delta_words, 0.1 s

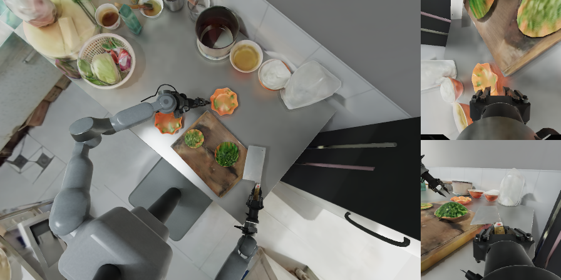R 259 1155 -195, 22 27 94, 97 -14 -19, 26. L -21 1165 264, 66 74 13, -73 67 -10, 37. Camera 1230, 0 100 5, 100 0 0

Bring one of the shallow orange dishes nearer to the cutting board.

R right 0 tipaway 0 close 26 L left 6 up 10 near 2 tipaway 0 open 1
